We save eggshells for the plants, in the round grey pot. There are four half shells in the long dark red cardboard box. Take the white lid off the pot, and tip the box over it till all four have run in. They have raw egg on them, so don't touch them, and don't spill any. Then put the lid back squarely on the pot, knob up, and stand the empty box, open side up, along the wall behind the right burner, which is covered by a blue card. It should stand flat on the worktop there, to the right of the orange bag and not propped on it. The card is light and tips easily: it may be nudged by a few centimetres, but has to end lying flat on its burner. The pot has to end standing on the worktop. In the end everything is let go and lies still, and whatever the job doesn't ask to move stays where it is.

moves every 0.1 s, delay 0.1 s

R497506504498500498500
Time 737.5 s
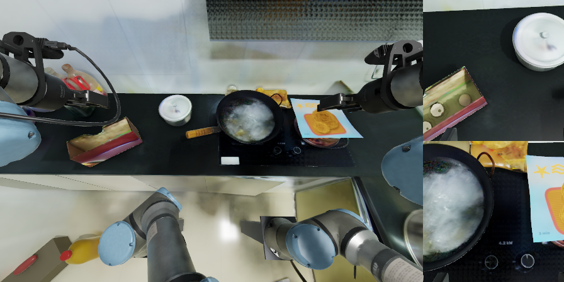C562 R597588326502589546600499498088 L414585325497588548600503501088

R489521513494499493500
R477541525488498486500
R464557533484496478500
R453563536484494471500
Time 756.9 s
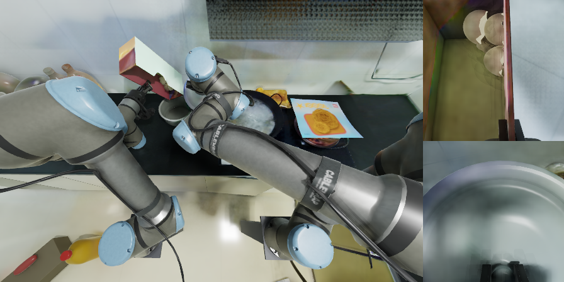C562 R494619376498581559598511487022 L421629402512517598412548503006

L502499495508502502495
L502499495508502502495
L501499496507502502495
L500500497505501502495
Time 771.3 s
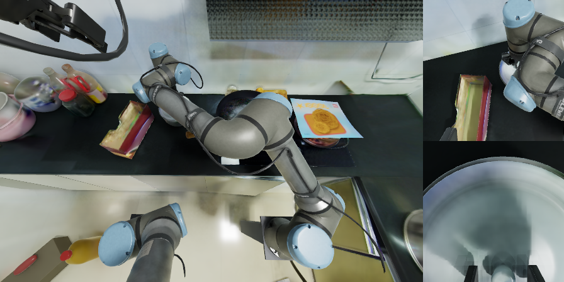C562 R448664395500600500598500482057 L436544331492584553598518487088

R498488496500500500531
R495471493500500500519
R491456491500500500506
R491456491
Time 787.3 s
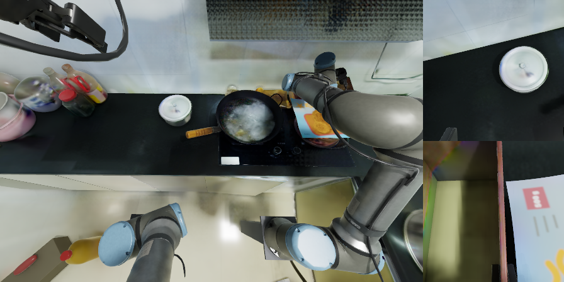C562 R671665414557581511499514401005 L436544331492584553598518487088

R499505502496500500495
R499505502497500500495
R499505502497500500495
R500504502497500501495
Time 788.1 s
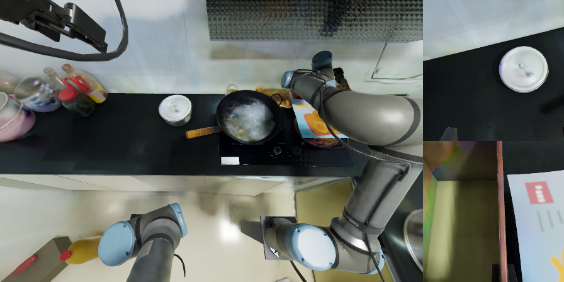C562 R671667415557582505498507400005 L436544331492584553598518487088

R500503501498499501495
R499503501
R500503501498500500495
R500503501498500500495
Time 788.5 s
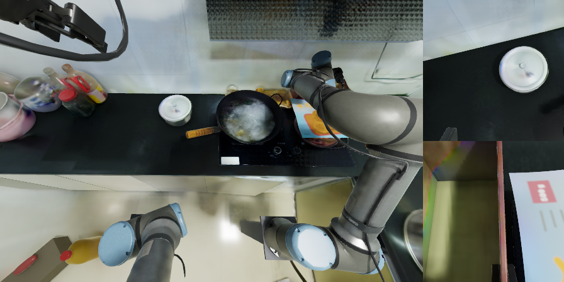C562 R671668416556583504499505400005 L436544331492584553598518487088

R500504501497500500495
R499504501
R499504501498500500495
R499503501498500500495
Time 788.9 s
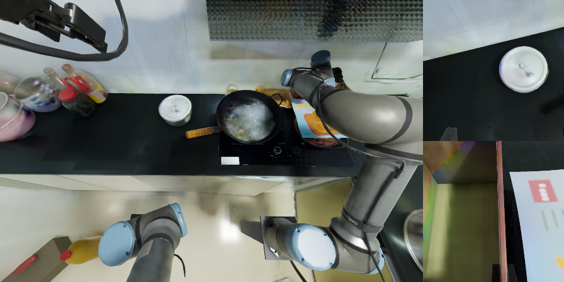C562 R671669416556583502499503400005 L436544331492584553598518487088

R499502501
hold
hold
hold
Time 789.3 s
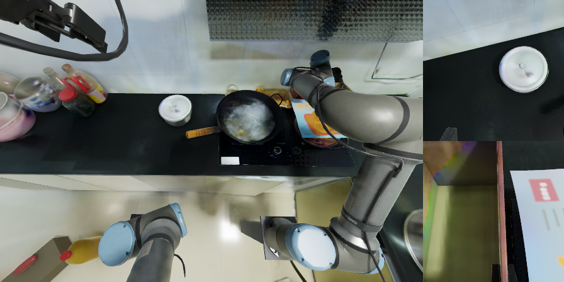C562 R671669416556583501499501400005 L436544331492584553598518487088

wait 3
R500501500500500500514
R500501500500500500510
R500501500500500500510
hold
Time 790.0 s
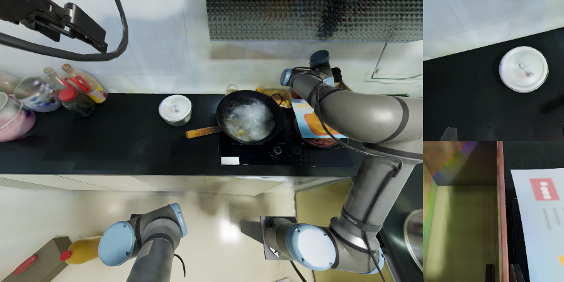C562 R671670417556583501499501400016 L436544331492584553598518487088

R500501500
hold
R501499500500500498500
R501496500500500497500
R502488499500500492500
R503481499500500489500
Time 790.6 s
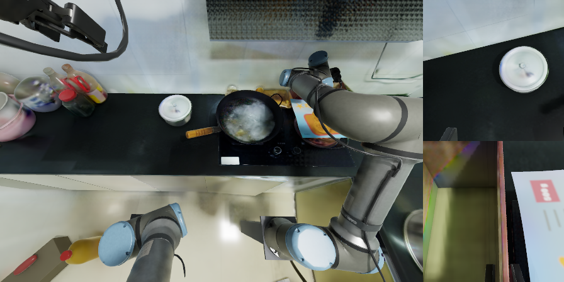C562 R671669417559581500499501400015 L436544331492584553598518487088

R504473500500500484500
R505470501500500482500
R504470499500500481500
R504471497500500481500
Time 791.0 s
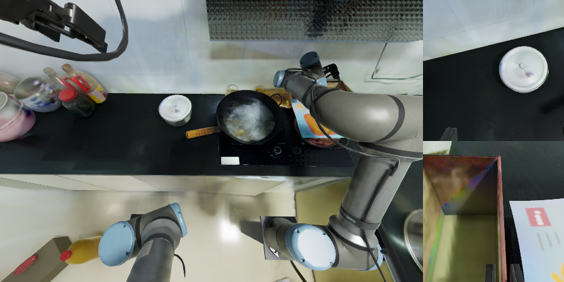C562 R673660416575566500499501400015 L436544331492584553598518487088

R505464484501500485540
R506456473502500487540
R505459469502500492540
R503470474502500494540
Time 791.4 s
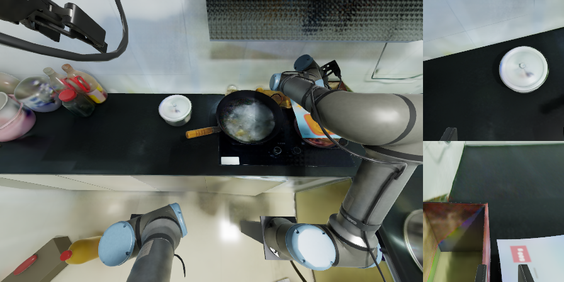C562 R675647409586552501500502400041 L436544331492584553598518487088

R502484486501500498540
R501492494501500499534
R500497500501500500522
R500498500501500500509
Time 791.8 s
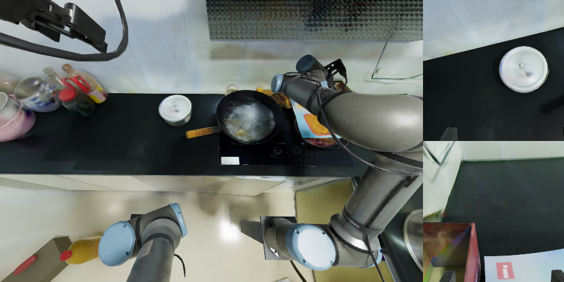C562 R675643405587550502500503400088 L436544331492584553598518487088

hold
R500497500
R500498500
hold
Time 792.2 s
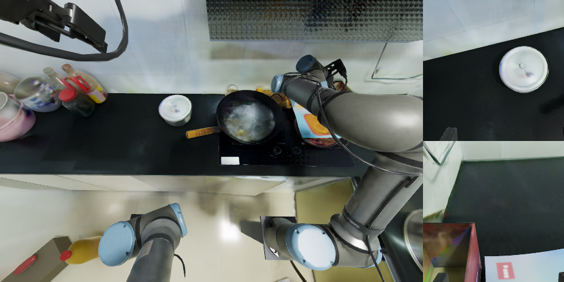C562 R675643405587550502500504400088 L436544331492584553598518487088

hold
hold
hold
hold
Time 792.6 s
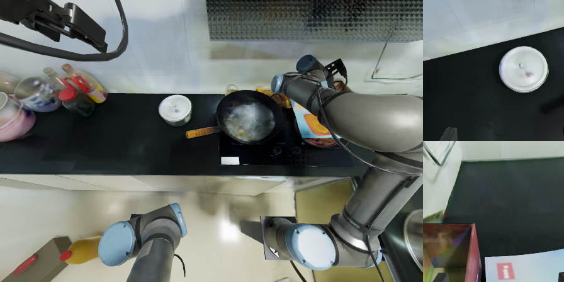C562 R675643405587550502500504400088 L436544331492584553598518487088

hold
hold
hold
hold
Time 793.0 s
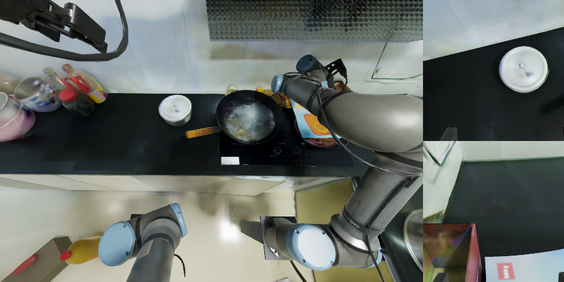C562 R675643405587550502500504400088 L436544331492584553598518487088

hold
hold
hold
hold
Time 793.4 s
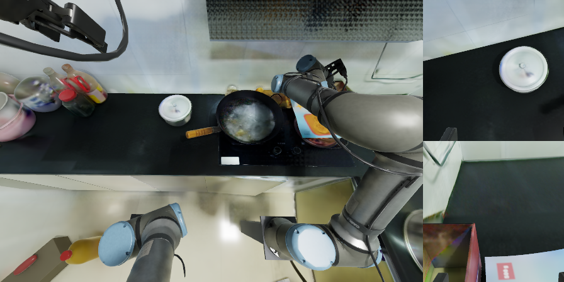C562 R675643405587550502500504400088 L436544331492584553598518487088

done
